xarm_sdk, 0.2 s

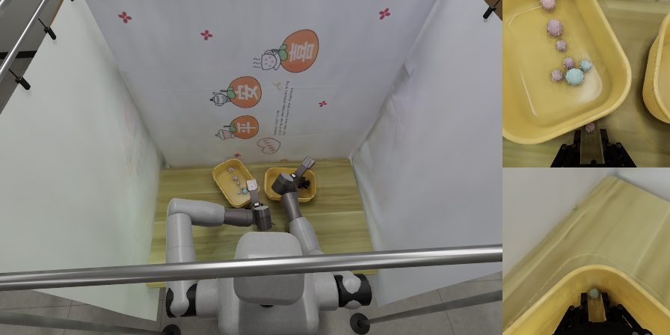R 576 -258 26, 43 -55 -71, -79 -61 -1, 18. L 450 18 32, 58 10 -81, 16 -99 0, 24. Camera -115 32 1295, 53 -1 -85, -5 -100 -2
right.set_servo_cartesian([576.1, -257.6, 26.0, -179.3, -44.7, -52.9])
right.set_gripper_position(219)
left.set_servo_cartesian([450.1, 18.5, 32.1, -179.8, -36.0, 9.0])
left.set_gripper_position(291)

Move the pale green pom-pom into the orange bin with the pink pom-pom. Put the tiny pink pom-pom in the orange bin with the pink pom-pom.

right.set_servo_cartesian([581.2, -266.8, 18.6, -179.6, -44.8, -52.8])
right.set_gripper_position(208)
left.set_servo_cartesian([459.1, 19.0, 15.2, -180.1, -35.6, 12.9])
left.set_gripper_position(285)
